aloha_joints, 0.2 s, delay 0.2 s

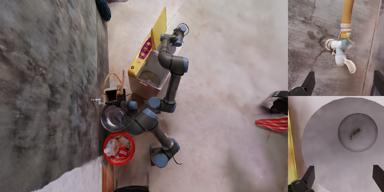R joints -197 -133 -73 -59 108 16, -266 -964 851, 26 -16 -95, -80 51 -31, 88. L joints -143 -140 -105 38 124 54, 455 -324 866, 89 -25 -37, -43 -22 -88, 88. Camera 116 -1 2259, -2 -25 -97, -100 10 0
[-2.499, -2.438, -1.833, 0.672, 2.163, 0.947, 1.00, -3.431, -2.320, -1.283, -1.023, 1.878, 0.282, 1.00]

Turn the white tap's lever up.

[-2.507, -2.650, -1.681, 0.878, 2.274, 1.054, 1.00, -3.431, -2.320, -1.283, -1.023, 1.878, 0.282, 1.00]
